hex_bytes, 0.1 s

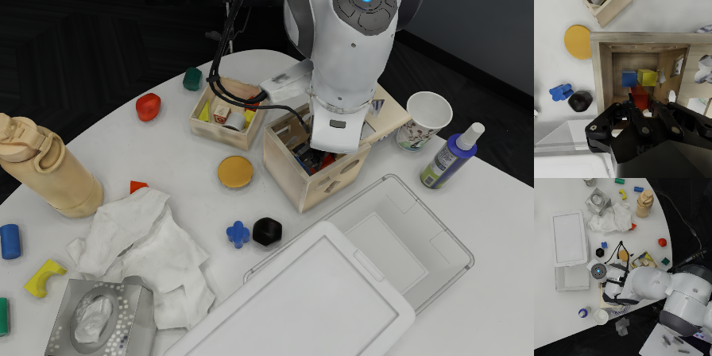R 107 605 342, 1 100 1, 83 -1 56, 29. Camera 704, 0 89 45, 100 0 0

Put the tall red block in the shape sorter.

800800800800800800F38
